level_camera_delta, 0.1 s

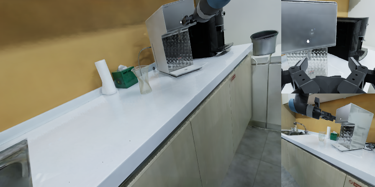R 282 -25 726, 10 17 98, 99 0 -10, 85. Camera 239, -9 33 94, 96 27 0

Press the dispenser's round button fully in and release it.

R514489507500502500501
